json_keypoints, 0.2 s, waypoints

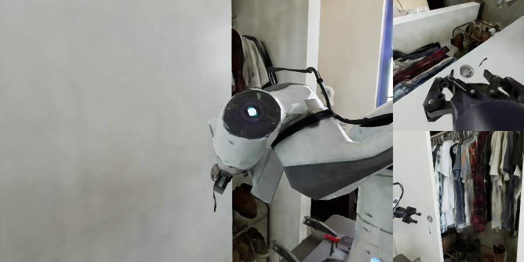R 314 177 218, 66 -55 -51, -4 65 -76, 89. Camera -67 566 401, 80 -58 -12, -59 -81 -2
{"arm": {"points": [235.1, 243.1, 279.2, 316.5, 141.5, 258.6, 311.8, 212.4, 176.5]}}

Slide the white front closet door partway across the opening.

{"arm": {"points": [232.2, 244.8, 278.1, 313.3, 143.3, 256.6, 307.8, 214.3, 174.6]}}
